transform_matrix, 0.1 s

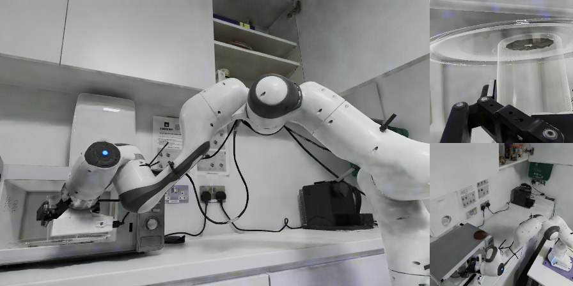R 525 693 101, 86 27 -43, -29 96 1, 88. Camera -349 605 119, 88 -40 26, -40 -91 -4
matrix: -0.417 -0.290 0.861 0.525 -0.112 0.957 0.267 0.693 -0.902 0.015 -0.432 0.101; gripper: 0.088

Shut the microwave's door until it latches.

matrix: -0.425 -0.280 0.861 0.484 -0.117 0.960 0.254 0.673 -0.898 0.007 -0.441 0.103
